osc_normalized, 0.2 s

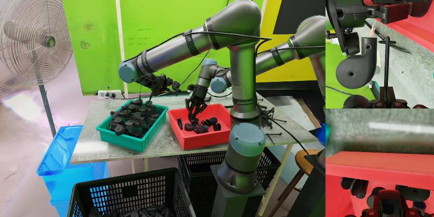R 400 309 64, -28 33 -90, 6 -93 -35, 26. L 491 438 195, 41 -71 -57, -29 49 -82, 5. Camera -499 608 644, 86 -13 -50, -14 -99 1

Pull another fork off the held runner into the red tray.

[0.000, 0.000, 0.002, 0.000, 0.000, 0.000, -0.09, -0.002, 0.000, 0.005, 0.000, 0.000, 0.000, 0.99]
